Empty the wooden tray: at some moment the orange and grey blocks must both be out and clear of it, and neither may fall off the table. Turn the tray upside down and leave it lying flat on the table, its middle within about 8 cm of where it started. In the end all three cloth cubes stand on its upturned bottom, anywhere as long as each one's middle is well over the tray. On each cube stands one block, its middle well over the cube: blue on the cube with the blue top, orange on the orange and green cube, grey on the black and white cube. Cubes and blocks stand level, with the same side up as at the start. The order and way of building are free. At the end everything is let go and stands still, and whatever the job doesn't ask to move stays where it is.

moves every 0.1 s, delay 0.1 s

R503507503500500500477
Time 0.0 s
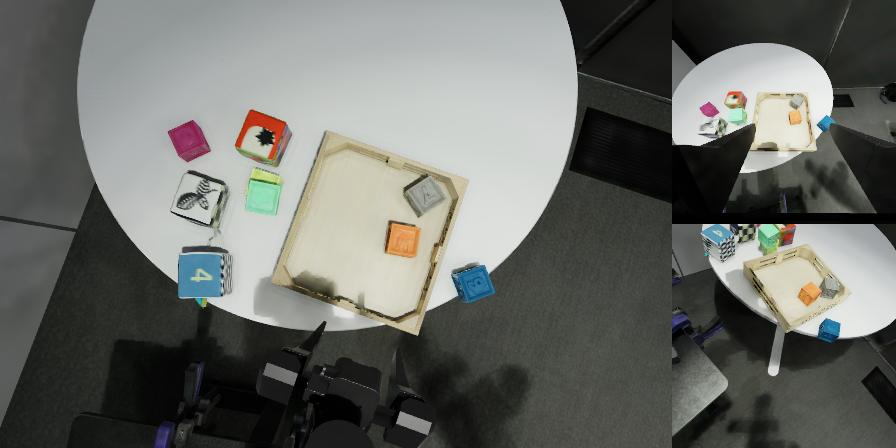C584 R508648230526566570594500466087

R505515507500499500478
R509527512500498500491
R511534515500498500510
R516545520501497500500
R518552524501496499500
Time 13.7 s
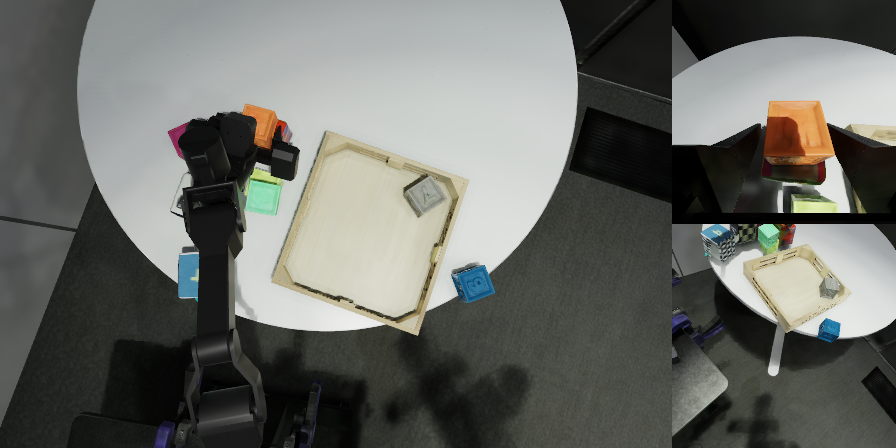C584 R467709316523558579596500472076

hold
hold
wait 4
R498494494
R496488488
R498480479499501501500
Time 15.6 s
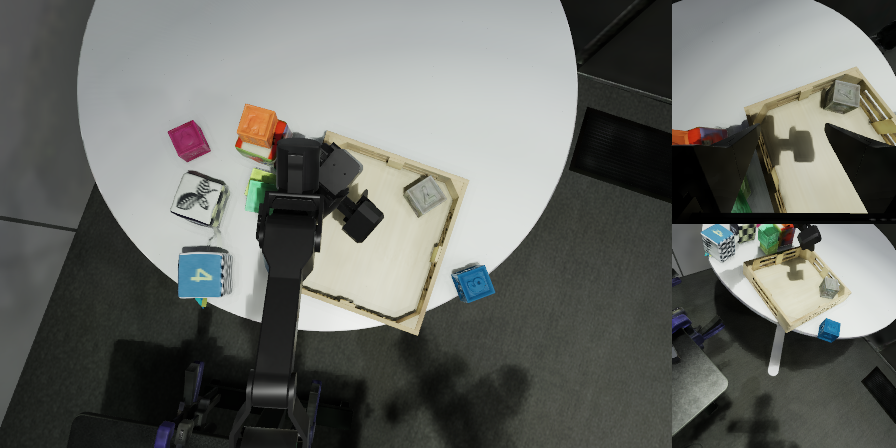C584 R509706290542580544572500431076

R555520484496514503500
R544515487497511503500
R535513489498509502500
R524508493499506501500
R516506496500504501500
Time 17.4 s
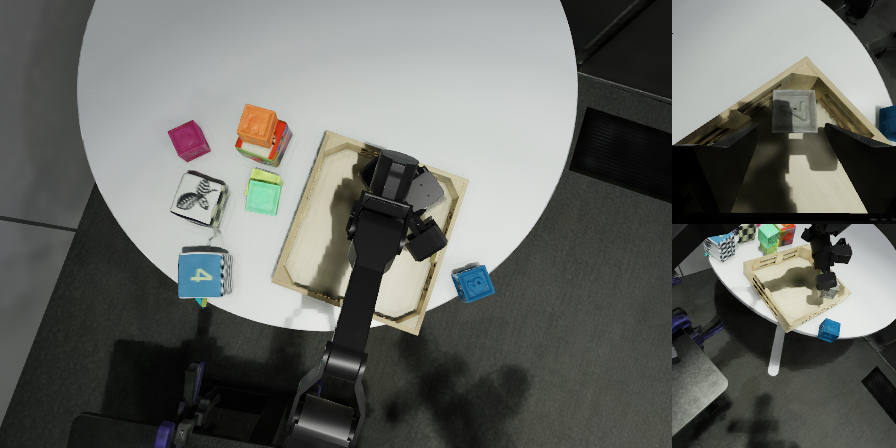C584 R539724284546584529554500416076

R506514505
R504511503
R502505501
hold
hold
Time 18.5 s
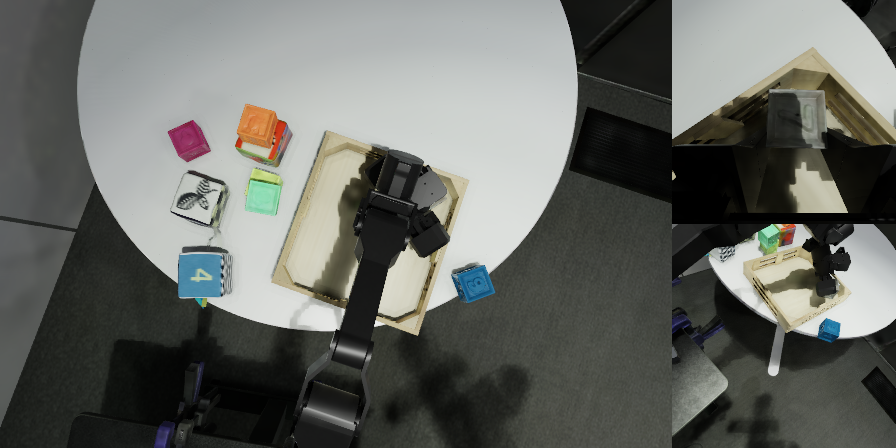C584 R540729285545584529554500416045

R500500500500500500492
R500500500500500500492
hold
hold
hold
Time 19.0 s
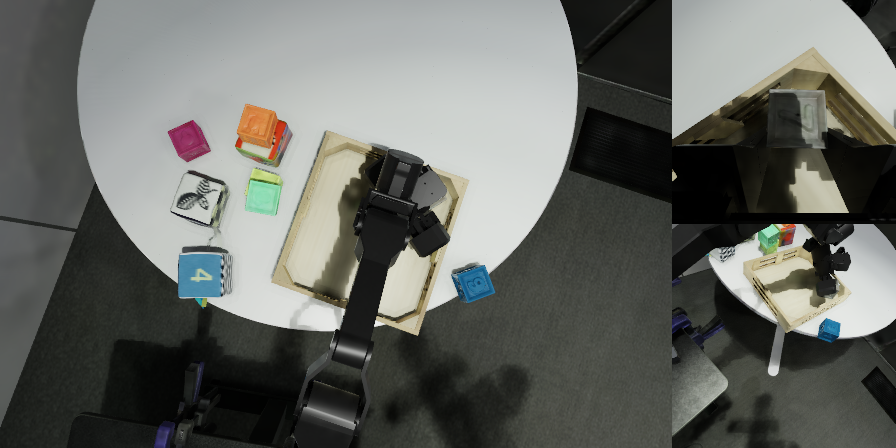C584 R540729285545584529554500416044

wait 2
R498491498
R496482497
R483475496500497500490
R471473497500494500490
R455472497500492500490
R446471496500490500490
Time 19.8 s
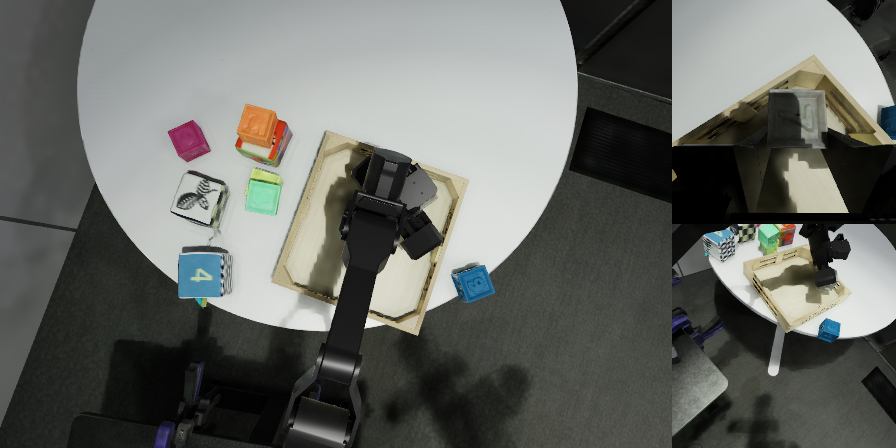C584 R532719284544584531559500419044

R440470496500489500490
R439470496500488500490
R438471496500487500490
R437474496500487500490
R436477498500487500490
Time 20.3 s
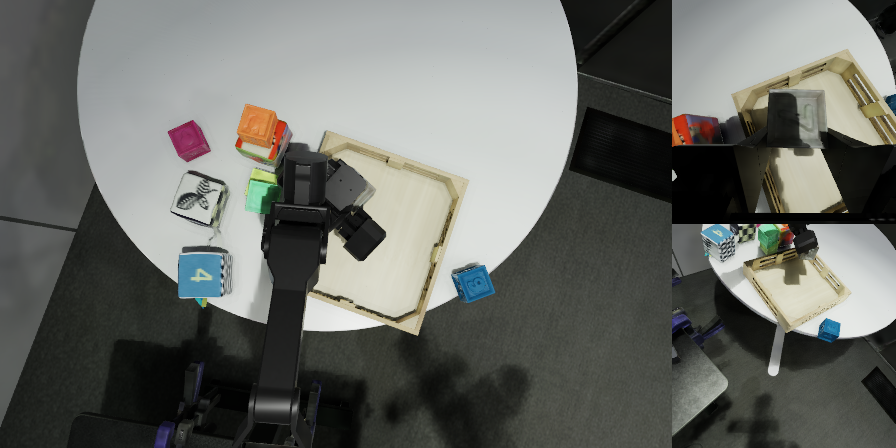C584 R503704282536584540574500433044

R434479498500486500490
R433484499500485500490
R434489500500485500490
R432498500500485500490
R432504500500485500490
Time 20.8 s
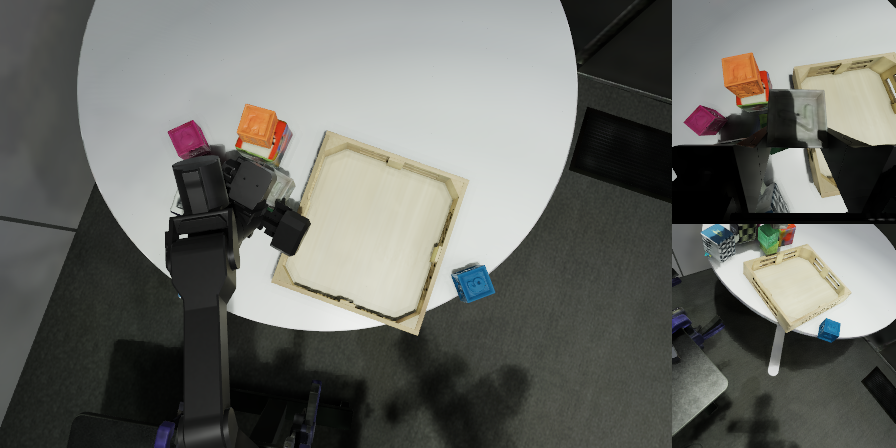C584 R470696282525584547588500453044

R438511500500487500490
R444513500500488500490
R456513501501491500490
R465512501501493500490
R476509501500495500490
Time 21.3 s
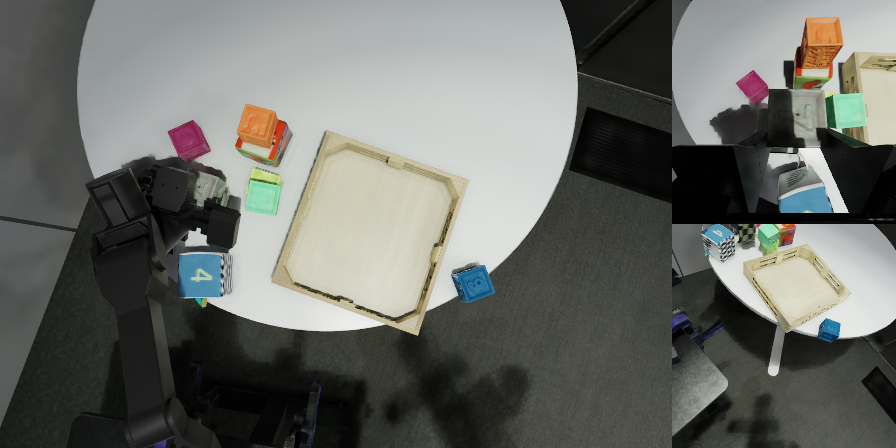C584 R442702282515584552596500472044

R483506500500497500490
R492502500
R498500500
hold
hold
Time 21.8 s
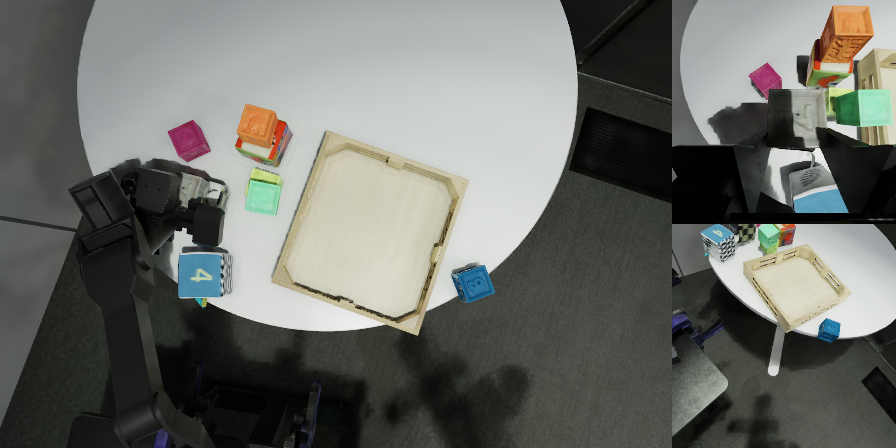C584 R437705282513584552597499476044

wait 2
R499504500
R499509501
R499511501
R500512501
R499508501
R499506500
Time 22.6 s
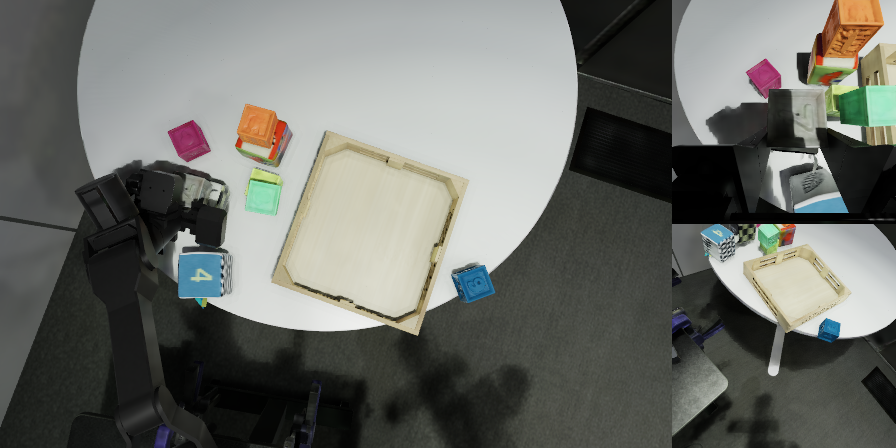C584 R437709282513584552597499476044

R500503500
hold
hold
hold
hold
R500500500500500500533
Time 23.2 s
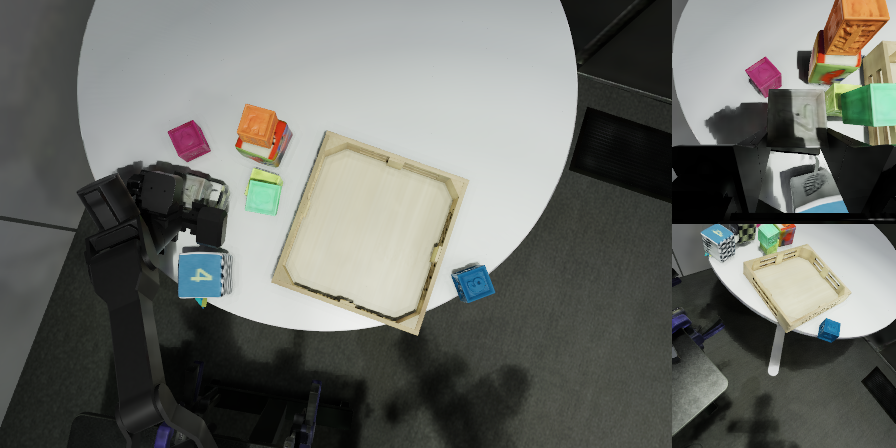C584 R437710282513584552597500476044

R500501500500500500533
R500500500500500500524
hold
hold
hold
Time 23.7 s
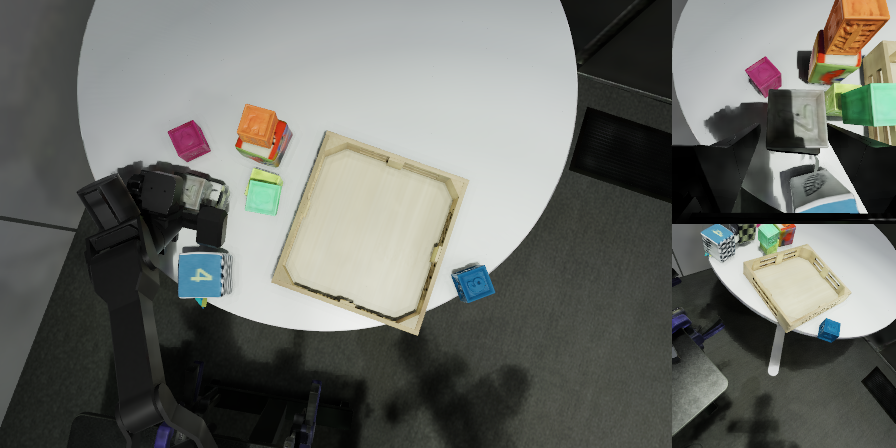C584 R437710282513584552597499476076

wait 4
R499493496
R498485493
R500474486
R502467481
R523474477498504501500
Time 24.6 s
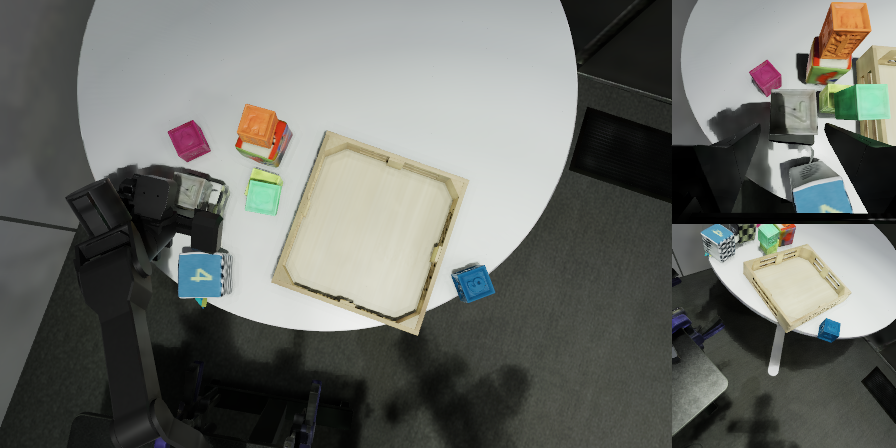C584 R436703278513584552597499476076

R544483475497508501500
R561496477496512501500
R565503479495513501500
R567508481496514502500
R568509482496514502500
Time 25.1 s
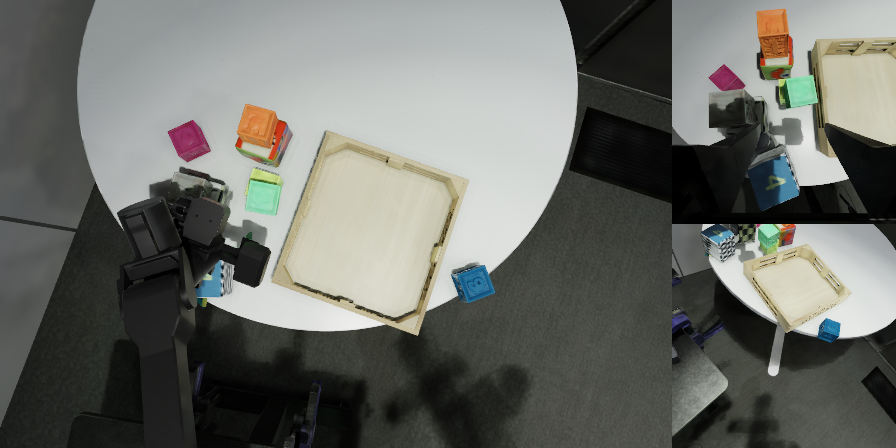C584 R461697267520587545592499460076

R568511483496515502500
R567511484496515502500
R568512485497516502500
R568512485497516503500
R567512485497517503500
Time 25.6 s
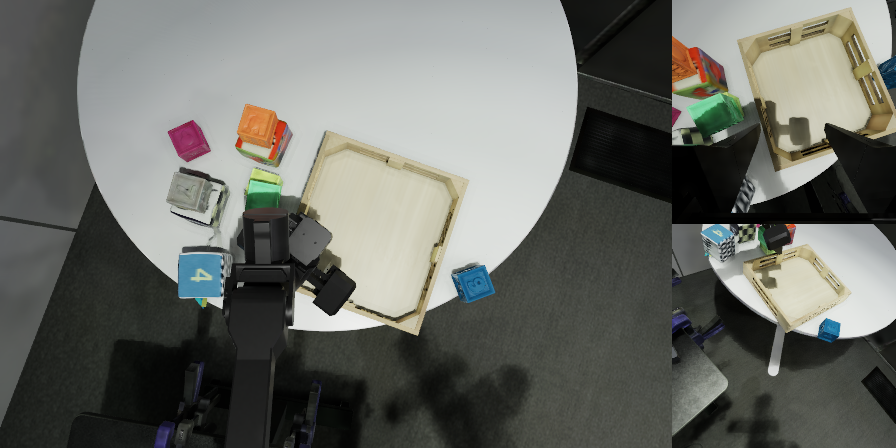C584 R498702258528591532576500435076

R567513485498517502500
R567513485498517502500
R567513485498516502500
R568512486499516502500
R568513486499515502500
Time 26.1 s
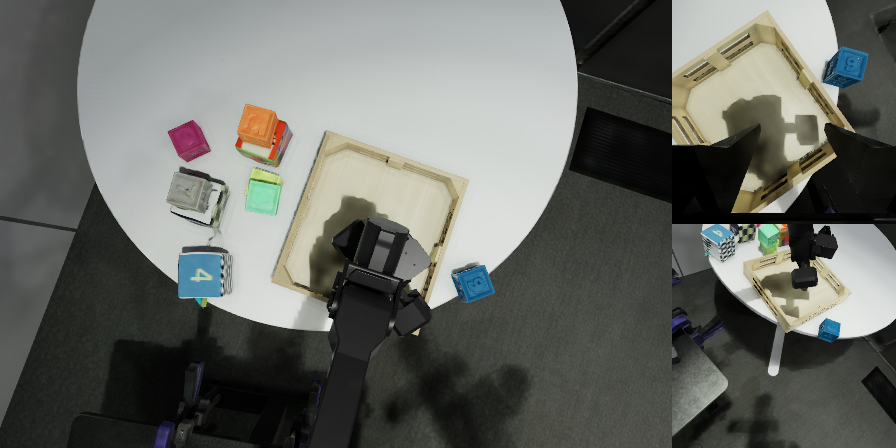C584 R531709251532593519553499415076

R562512487499513502500
R556511487499512502500
R545508490500510502500
R536508492500508502500
R525505495499505501500
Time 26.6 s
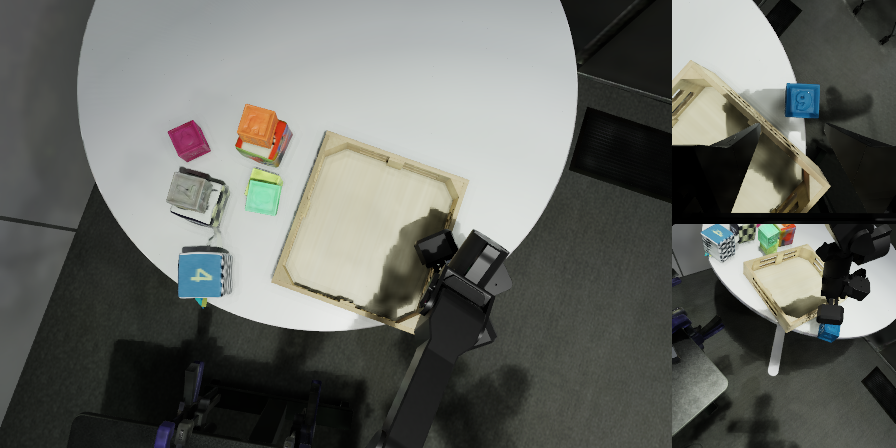C584 R557714246532594512535500406076

R517503497499503500500
R507502499
R502501499
hold
hold
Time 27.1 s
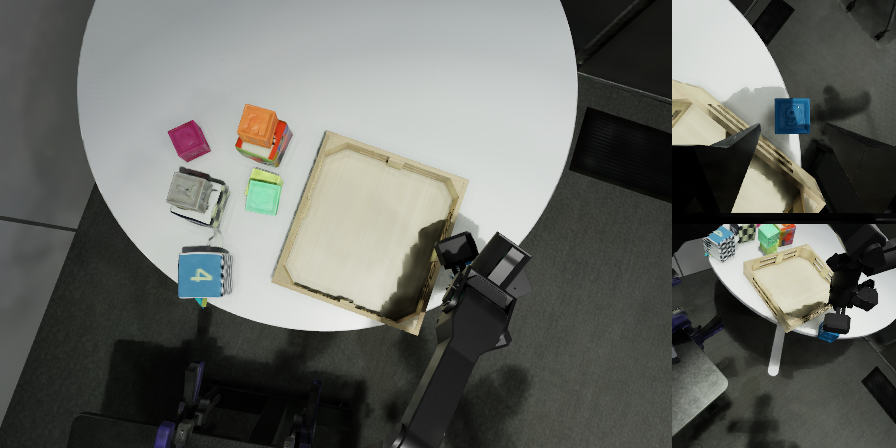C584 R561715245532594510533499405076

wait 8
R501507501
R504514500
R506523501
R508528502
R508526503
R506522502
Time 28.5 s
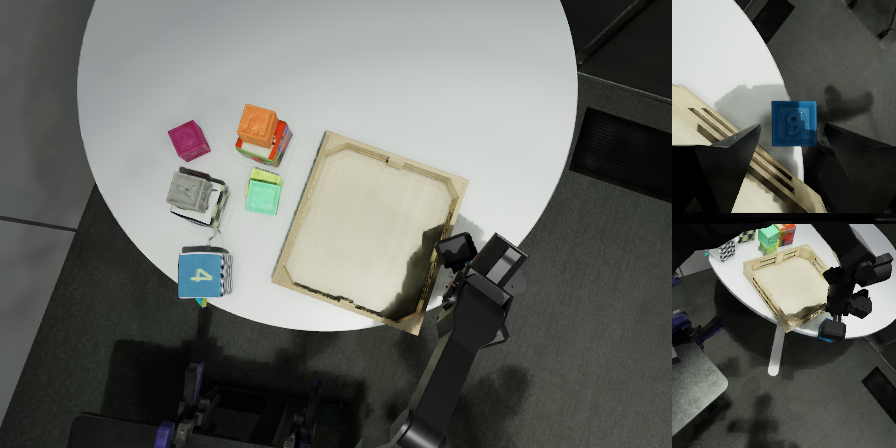C584 R563724245532594510533499406076

R505515502
R504510502
R502505501
hold
hold
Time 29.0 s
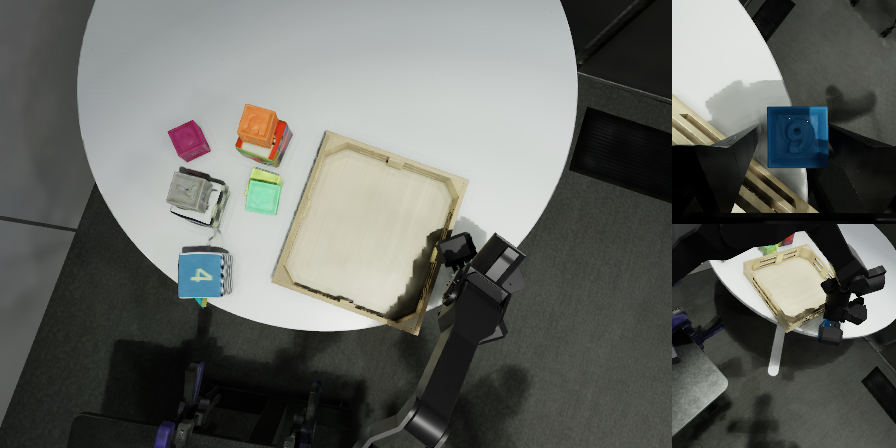C584 R565730246532594510533499406076

hold
hold
R500500501500500500460
R499501500500500501460
R501499500501500500473
R500500500500500500491
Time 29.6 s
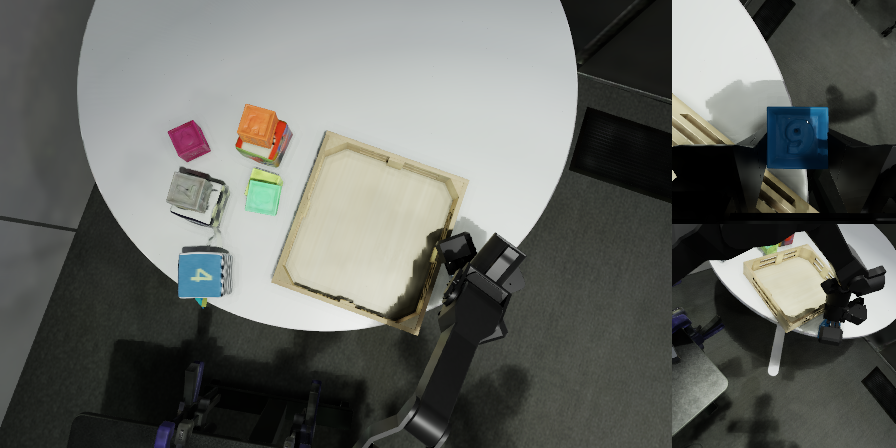C584 R565730246532594510533499406044

R500501500500500500492
R501499500500500500492
hold
hold
hold
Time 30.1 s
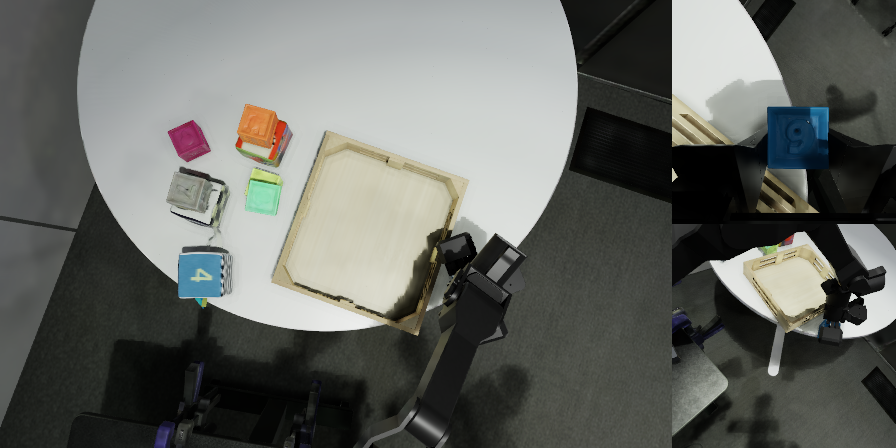C584 R565730246532594510533499406044

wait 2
R498491499
R497482498
R493470496500498500490
R489462495500497500490
R477457494500494500490
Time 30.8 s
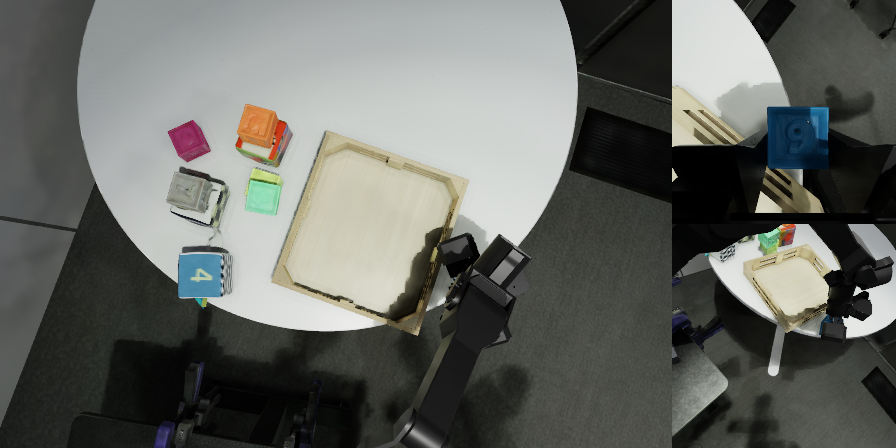C584 R563719245532594511535500406044

R466456495500491500490
R449468497499487500490
R438480501499485500490
R433492503499483500490
R433495503500482500490
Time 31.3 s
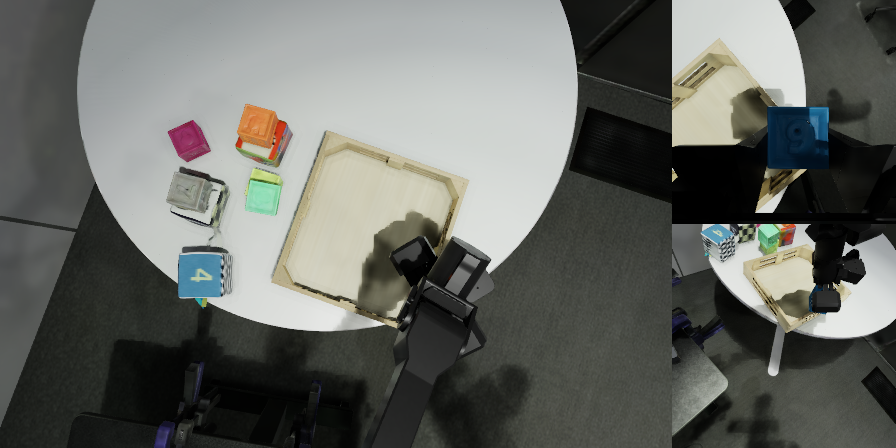C584 R538704245528594517555499416044

R433497504500482500490
R432499504500481500490
R432500505500480500490
R432502505500480500490
R432501504500480500490
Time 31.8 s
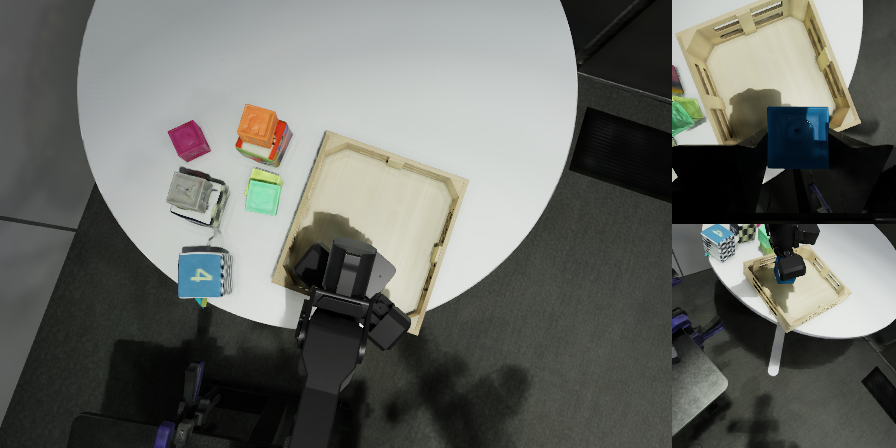C584 R505704247521594526580499439044

R433502503499479500490
R433501504499479500490
R432501504500479500490
R432501504500479500490
R432501504500479500490
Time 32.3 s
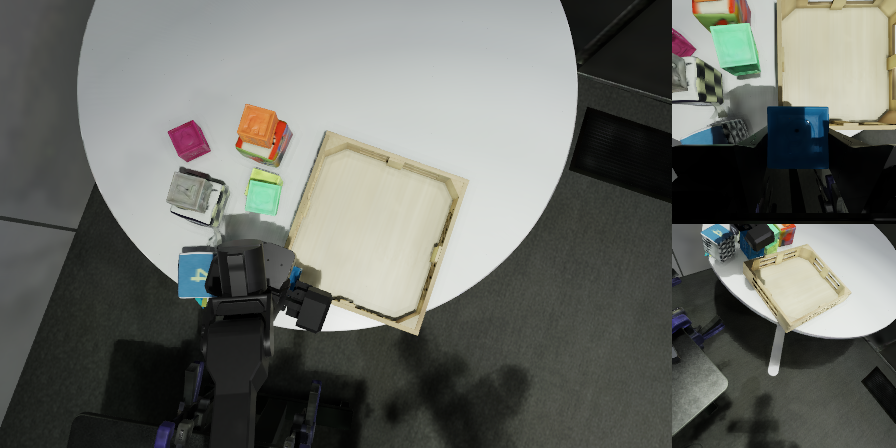C584 R475704248511594531595499468044

R438500503500481500490
R443500502500483500490
R455500502500486500490
R463500502500489500490
R475500501500493500490
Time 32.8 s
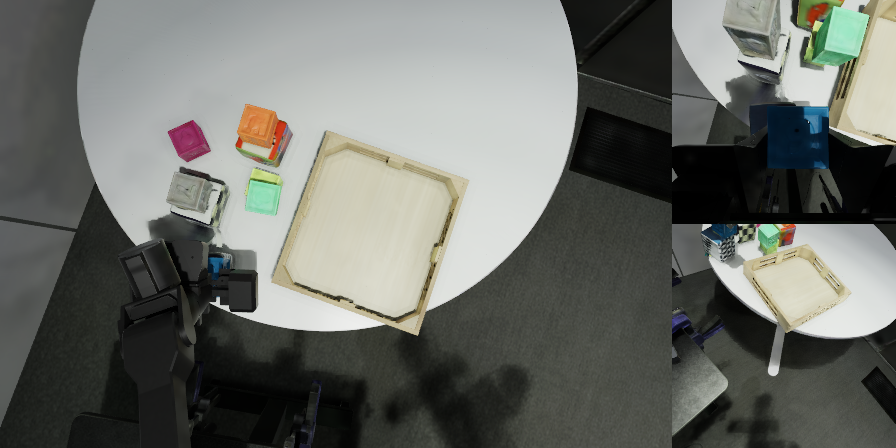C584 R446704250501594533600499500044

R483501500500495500490
R492501500
R498500500
hold
hold
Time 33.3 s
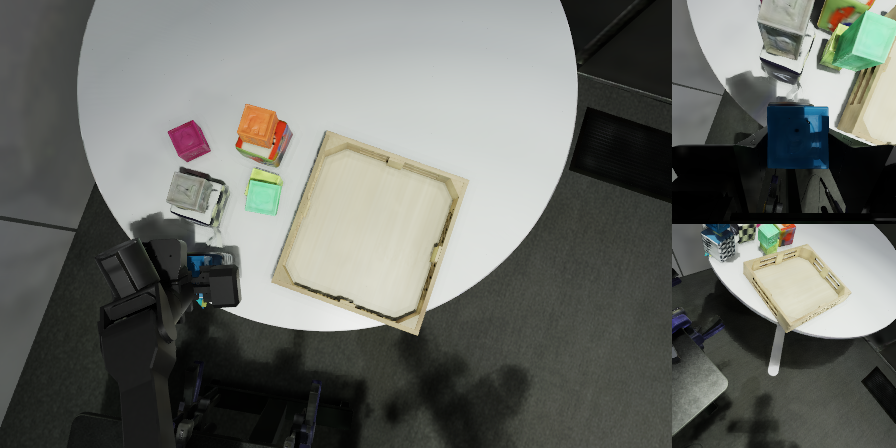C584 R441704250499594533600499504044

R500505501
R499509501
R498511501
R498512500
R499509500
R499507500
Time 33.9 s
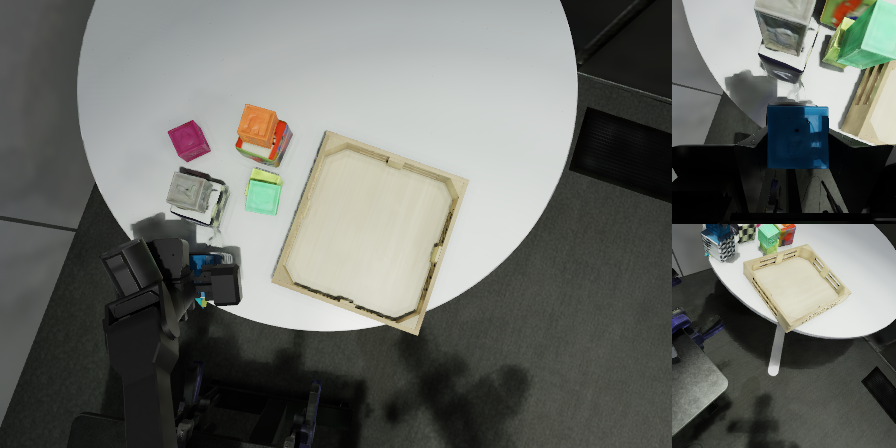C584 R441709250499594533600499505044

R499504500
R500502500
hold
hold
R500500500500500500527
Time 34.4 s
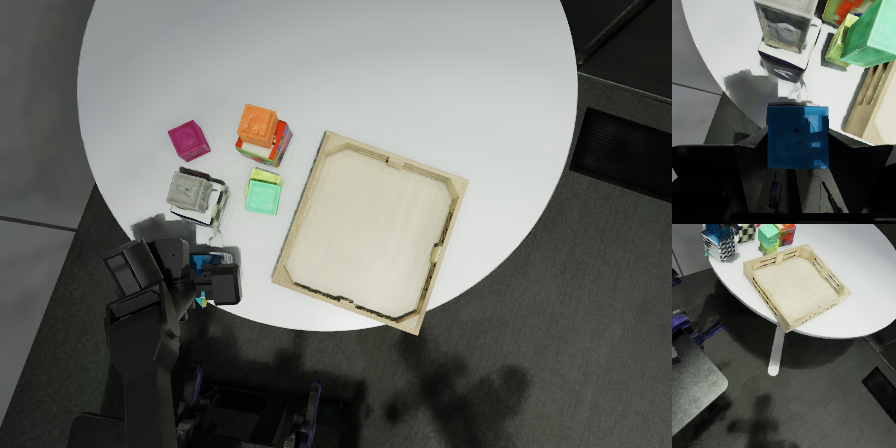C584 R440710251499594533600499505044

R500500500500500500527
R500500500500500500519
hold
hold
hold
